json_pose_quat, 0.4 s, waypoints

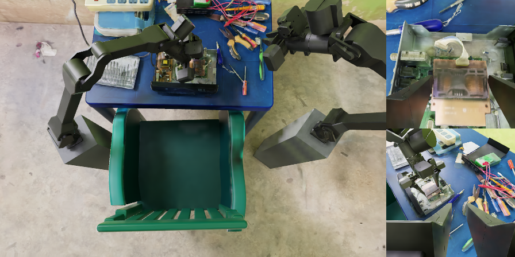R 228 -209 279, 50 57 -66, 75 -66 1, 17. L 272 -7 40, -3 -56 -83, -100 4 1, 62. Camera -176 10 897, 22 0 -98, -2 -100 -1
{"right": {"position": [0.228, -0.209, 0.279], "rotation": [0.169, -0.827, -0.379, -0.379], "gripper": 0.017}, "left": {"position": [0.272, -0.007, 0.040], "rotation": [0.217, 0.663, -0.687, 0.201], "gripper": 0.062}}

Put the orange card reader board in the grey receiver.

{"left": {"position": [0.272, -0.007, 0.037], "gripper": 0.027}}
